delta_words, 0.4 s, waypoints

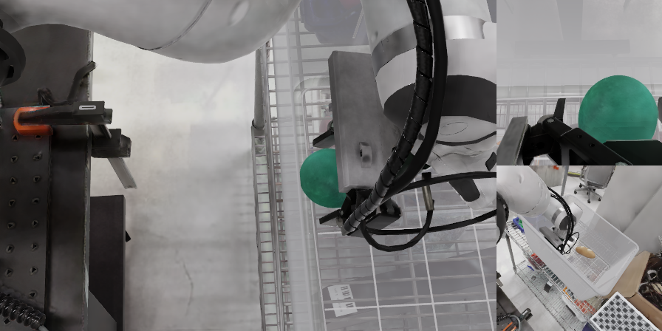R 82 793 294, -52 85 -3, -5 0 100, 88. Camera 814, 0 93 37, 100 0 0

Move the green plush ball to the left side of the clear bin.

R tipaway 0 close 43
